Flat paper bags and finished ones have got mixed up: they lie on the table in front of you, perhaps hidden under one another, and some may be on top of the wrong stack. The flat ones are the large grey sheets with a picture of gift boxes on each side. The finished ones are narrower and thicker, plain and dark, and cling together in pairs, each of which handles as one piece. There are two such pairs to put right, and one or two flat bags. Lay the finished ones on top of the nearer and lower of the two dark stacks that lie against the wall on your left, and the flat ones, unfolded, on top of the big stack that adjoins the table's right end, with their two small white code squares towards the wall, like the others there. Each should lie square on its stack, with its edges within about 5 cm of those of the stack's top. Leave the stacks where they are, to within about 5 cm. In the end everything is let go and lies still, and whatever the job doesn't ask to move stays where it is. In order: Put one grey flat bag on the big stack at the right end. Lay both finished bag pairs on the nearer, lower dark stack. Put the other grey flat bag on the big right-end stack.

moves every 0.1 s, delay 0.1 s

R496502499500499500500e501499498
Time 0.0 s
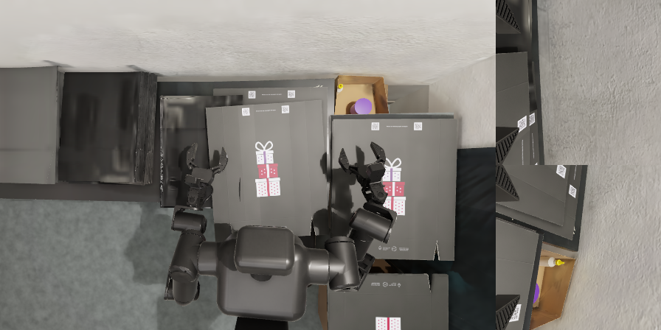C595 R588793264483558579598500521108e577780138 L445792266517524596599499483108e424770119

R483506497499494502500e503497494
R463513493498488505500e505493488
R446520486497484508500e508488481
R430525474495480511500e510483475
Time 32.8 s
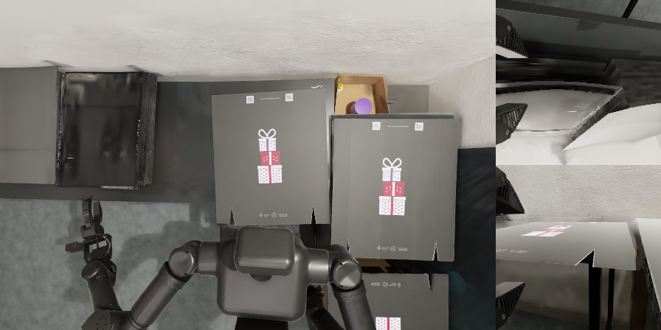C595 R533821167475527593507596474085e576722094 L311799202468549581502415552060e389716114

hold
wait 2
R499500505
R498500511501500500500
R494499525
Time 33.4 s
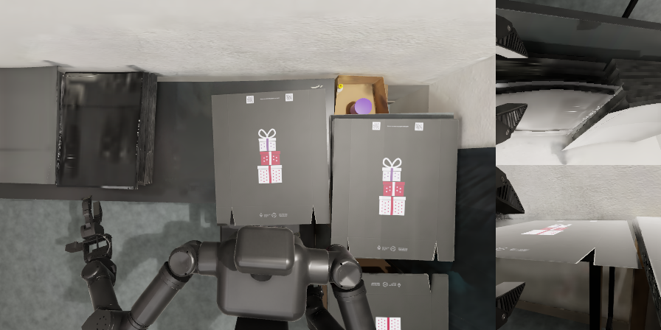C595 R533821168475527593507596474085e577723094 L311799202468549581502415552060e389716114

R491500534502500501500e510520506
R490498540504500501500e511524508
R488498539504500501500
R491497530
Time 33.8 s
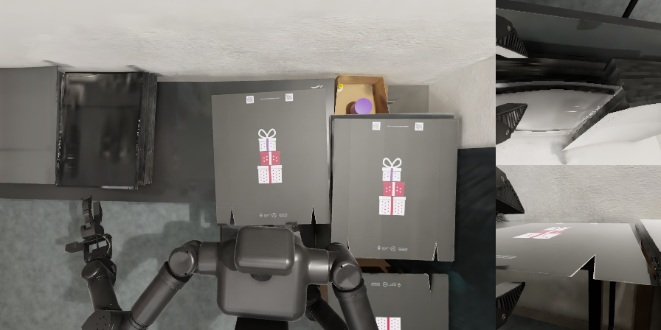C595 R530822180475525593507597476085e579729096 L311799202468549581502415552060e389716114

R495497521
R497499510501500500460e506508504
R498498505501500500460e507506504
R498499501500499501460
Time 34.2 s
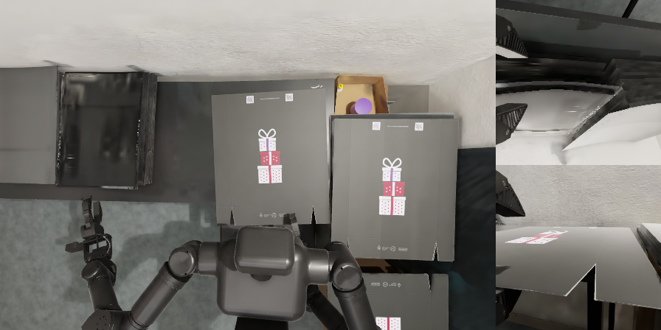C595 R529822188475523594507597478070e579734097 L311799202468549581502415552060e389716114

R499499500500500501460
R499499501501500500460
R499499501501500500463
R500499500500500500478
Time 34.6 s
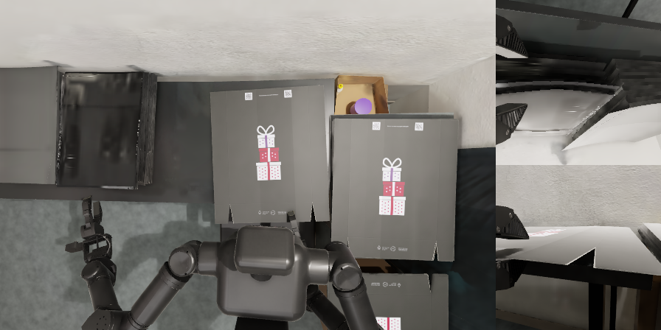C595 R528821188475523594506597478017e580734098 L311799202468549581502415552060e389716114

R501502499499500500491
R501502498499500500491
R501502498499500500491
R499498498502499501491
R497495498504499502491
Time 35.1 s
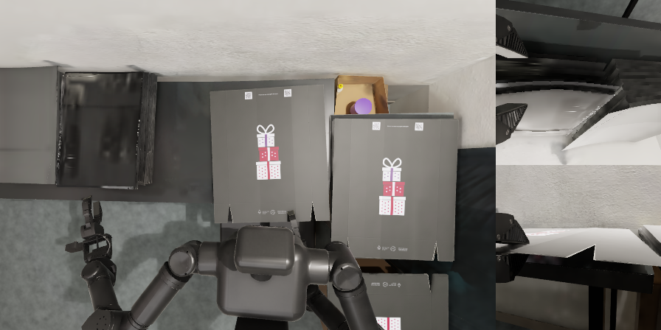C595 R528821188475522594506598479010e580734098 L311799202468549581502415552060e389716114

R494485497509498503491
R491477496512497504492
R494472491512498504495
R499468489511498503500e510495502
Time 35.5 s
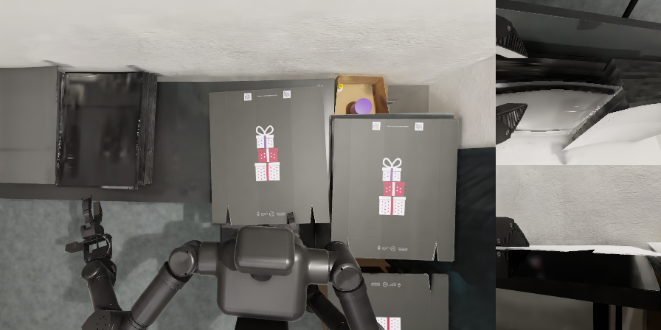C595 R527814186472509596502600491002e581735098 L311799202468549581502415552060e389716114

R502472490509499502500e511494502
R502478494507499501500
R500486498504500501500
R500492501
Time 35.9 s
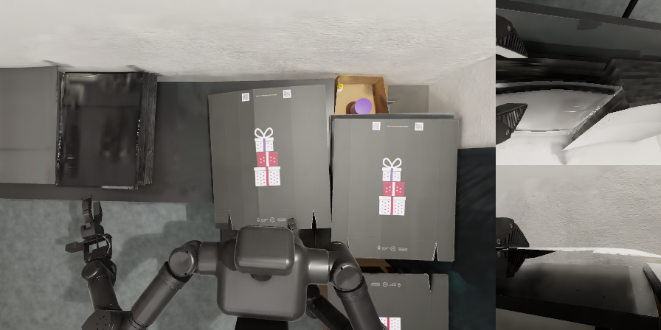C595 R528806182471500596501600500002e583733098 L311799202468549581502415552060e389716114

R499494502
R499494502
R499494502
R499494502
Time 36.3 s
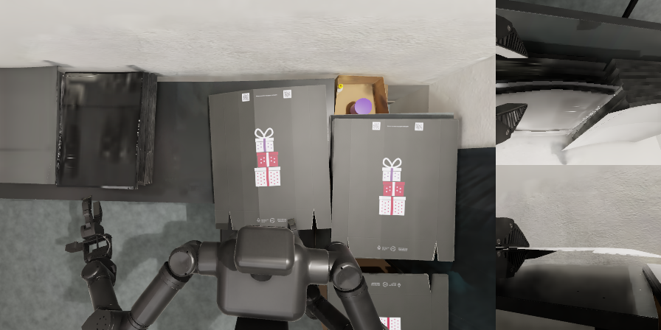C595 R528806182471500596500600501002e583733098 L311799202468549581502415552060e389716114

R499496502
R500498501
hold
hold
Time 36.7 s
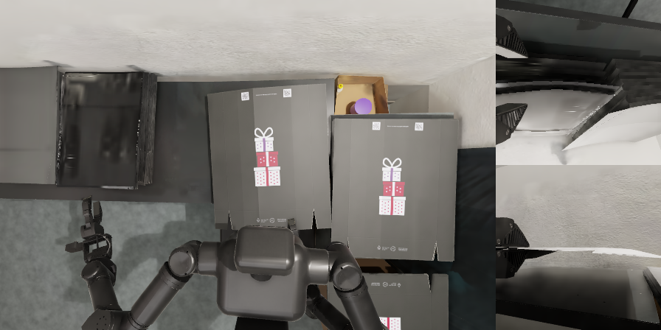C595 R527804183471498596500600502002e584733098 L311799202468549581502415552060e389716114

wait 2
R510499498
R520498496500501500499
R539497490499502500499
R554496486498502501499
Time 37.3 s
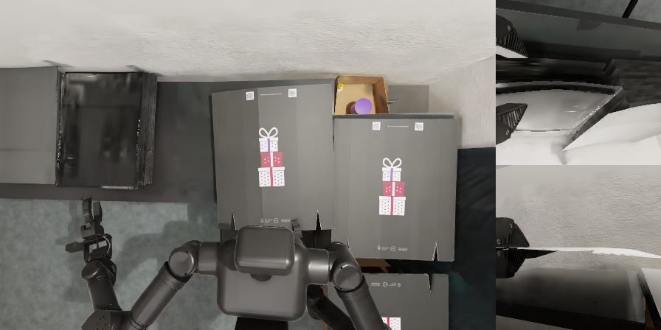C595 R534804182473497596500600503002e587730100 L311799202468549581502415552060e389716114

R564496483498502501499
R567496482498502501499
R568496482498503501499
R568496482497502501499
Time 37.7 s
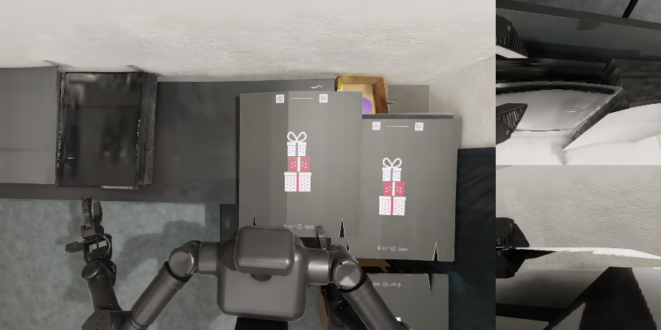C595 R559801175478498597497600501002e600721104 L311799202468549581502415552060e389716114

R568496482497502501499
R568497482498502500499
R568497481497502500499
R569496480497502500499e510486510
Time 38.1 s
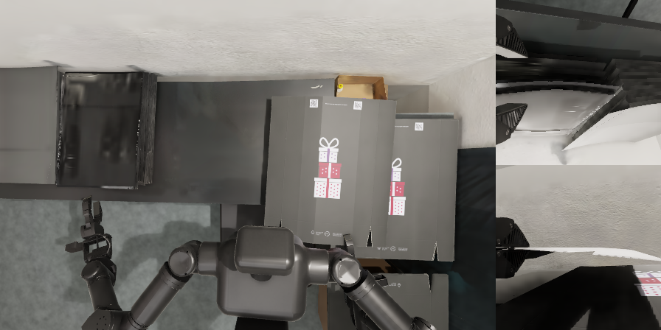C595 R587799168482500598495600499002e610713112 L311799202468549581502415552060e389716114

R568495477497501500499e506489506
R570494475497502499499
R568495474496502499499
R567495474495501499499e493507492
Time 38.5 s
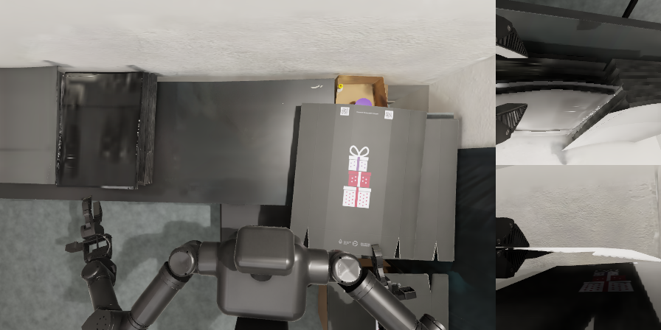C595 R614797158485503599493600496002e613711115 L311799202468549581502415552060e389716114

R564495475495501499499
R565494477496503496499
R550495485496502495499
R539495491496503493499e496511497
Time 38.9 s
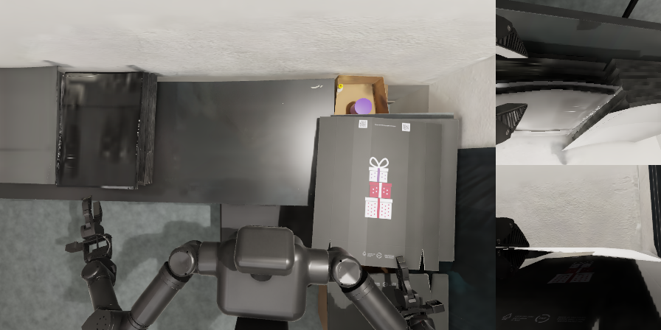C595 R636795148484511598493599488002e609716111 L311799202468549581502415552060e389716114

R521497496496501495499
R510499496496500496499
R504500497
R502500499
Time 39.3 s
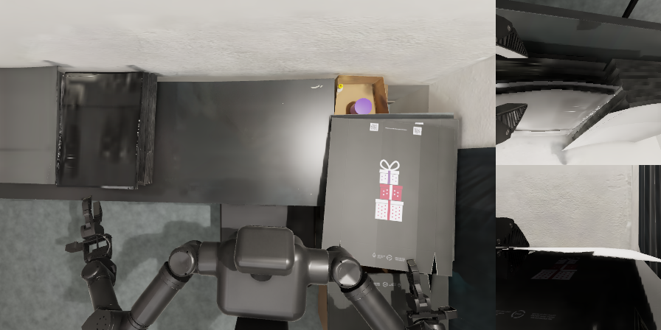C595 R644795147486516598499599483002e608718110 L311799202468549581502415552060e389716114

hold
hold
hold
R502500499499501500516
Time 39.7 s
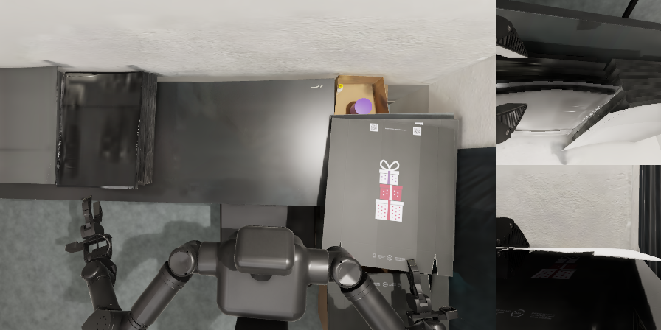C595 R644795147486517598499598483002e608717110 L311799202468549581502415552060e389716114

R503501499498501500516
R507505500495503500523
R511509500492504500515
R516515500489505499516
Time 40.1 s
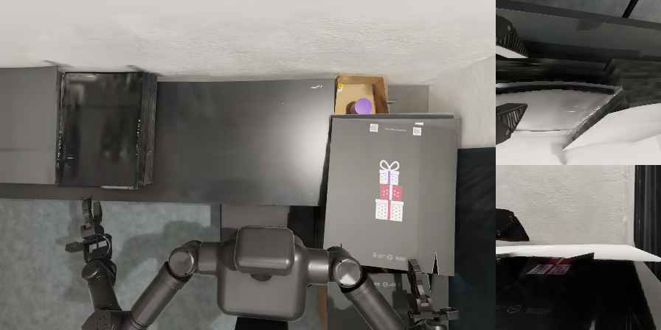C595 R647797146490523597499597476024e608716110 L311799202468549581502415552060e389716114

R521521500486506498510e497494497
R521525502483505498510e498492498
R521525502483505497506
R515523497484503497500
